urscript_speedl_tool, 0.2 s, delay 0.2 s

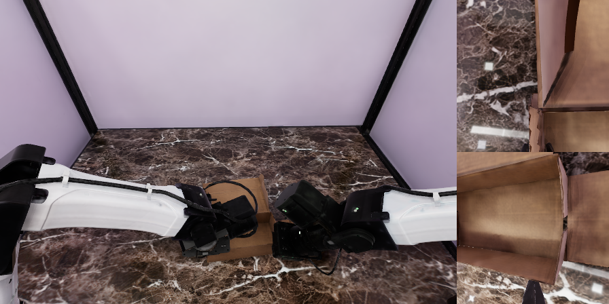R 103 526 272, -39 87 28, 92 39 8, 0. L -61 555 304, -6 91 42, 99 2 11, 8. Camera 580, -1 65 76, 100 1 0

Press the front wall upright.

speedl(in_tool([0.002, 0.009, -0.001, -0.04, 0.00, 0.00]), a=5) # right
rq_move(255) # right
speedl(in_tool([0.002, 0.002, -0.004, -0.02, -0.02, 0.00]), a=5) # left
rq_move(235) # left
